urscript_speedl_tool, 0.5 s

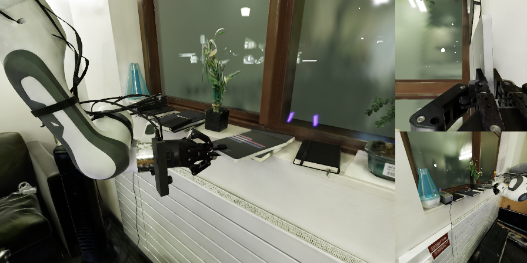R 59 248 522, 99 1 14, -1 100 -1, 12. Camera 264, -1 35 94, 100 2 0

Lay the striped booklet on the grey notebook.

speedl(in_tool([0.001, 0.001, 0.001, 0.00, 0.00, 0.00]), a=5)
rq_move(254)
